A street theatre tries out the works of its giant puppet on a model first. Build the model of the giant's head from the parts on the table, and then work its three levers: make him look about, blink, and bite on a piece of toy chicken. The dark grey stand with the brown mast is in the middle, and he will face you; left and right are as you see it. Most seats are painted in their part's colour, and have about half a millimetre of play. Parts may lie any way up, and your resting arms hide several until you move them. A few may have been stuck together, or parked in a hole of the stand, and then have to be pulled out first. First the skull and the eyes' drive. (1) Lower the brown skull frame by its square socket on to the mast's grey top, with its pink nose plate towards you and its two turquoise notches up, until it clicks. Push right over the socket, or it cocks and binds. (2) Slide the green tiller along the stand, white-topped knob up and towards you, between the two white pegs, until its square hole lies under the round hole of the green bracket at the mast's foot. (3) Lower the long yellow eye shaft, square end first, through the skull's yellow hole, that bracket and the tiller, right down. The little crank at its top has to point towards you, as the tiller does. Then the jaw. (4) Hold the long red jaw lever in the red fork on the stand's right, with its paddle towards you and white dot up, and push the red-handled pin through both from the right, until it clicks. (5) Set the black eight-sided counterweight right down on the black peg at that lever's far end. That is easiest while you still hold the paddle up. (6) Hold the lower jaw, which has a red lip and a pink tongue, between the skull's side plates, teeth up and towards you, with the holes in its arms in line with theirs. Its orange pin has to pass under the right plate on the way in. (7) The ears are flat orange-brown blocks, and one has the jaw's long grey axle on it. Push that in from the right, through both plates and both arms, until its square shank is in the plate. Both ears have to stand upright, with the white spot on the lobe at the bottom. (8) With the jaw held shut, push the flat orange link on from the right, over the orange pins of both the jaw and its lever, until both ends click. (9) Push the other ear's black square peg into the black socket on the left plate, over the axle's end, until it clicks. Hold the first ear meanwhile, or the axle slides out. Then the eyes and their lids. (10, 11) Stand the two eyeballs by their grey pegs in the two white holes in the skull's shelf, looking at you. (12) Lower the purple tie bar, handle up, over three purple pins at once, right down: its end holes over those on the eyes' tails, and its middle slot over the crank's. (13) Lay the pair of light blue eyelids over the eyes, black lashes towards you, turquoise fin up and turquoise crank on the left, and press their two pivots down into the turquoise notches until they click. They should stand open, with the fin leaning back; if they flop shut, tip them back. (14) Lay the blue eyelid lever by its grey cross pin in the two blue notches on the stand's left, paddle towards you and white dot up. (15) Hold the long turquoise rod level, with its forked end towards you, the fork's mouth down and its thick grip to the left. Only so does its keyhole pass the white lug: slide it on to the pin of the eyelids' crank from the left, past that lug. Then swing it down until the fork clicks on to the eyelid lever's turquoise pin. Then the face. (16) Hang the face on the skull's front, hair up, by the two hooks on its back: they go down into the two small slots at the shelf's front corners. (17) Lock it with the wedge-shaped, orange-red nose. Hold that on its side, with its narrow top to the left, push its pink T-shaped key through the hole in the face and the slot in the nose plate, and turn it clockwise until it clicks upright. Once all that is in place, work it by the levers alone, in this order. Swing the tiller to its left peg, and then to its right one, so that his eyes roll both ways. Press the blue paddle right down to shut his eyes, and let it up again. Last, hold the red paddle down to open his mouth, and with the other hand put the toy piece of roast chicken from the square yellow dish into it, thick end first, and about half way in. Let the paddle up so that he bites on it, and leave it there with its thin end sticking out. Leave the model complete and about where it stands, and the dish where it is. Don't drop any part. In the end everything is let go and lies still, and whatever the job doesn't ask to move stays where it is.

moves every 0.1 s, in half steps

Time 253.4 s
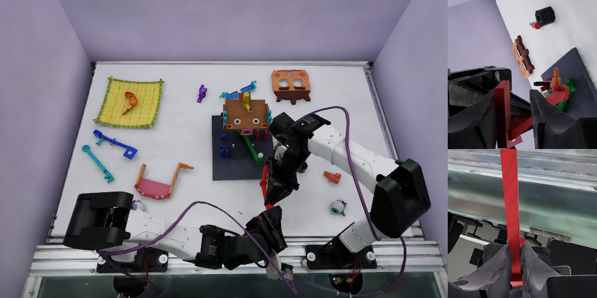C561 R527705324460584463591531473008 L534703317578539550463592487025

L504492499
L502494499
L502496499
hold
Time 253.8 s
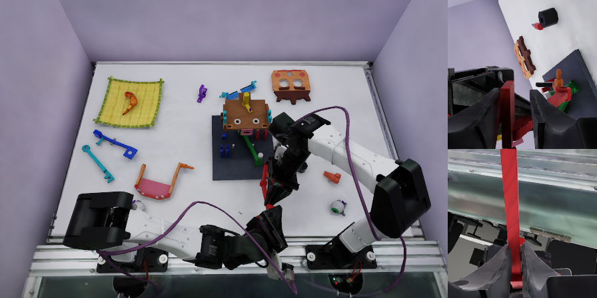C561 R527705324460584463591531473008 L534702317578537550464592487025

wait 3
L499500498497500503500
L499500496495500504500
L499496496493500505500
L501492497492500503500
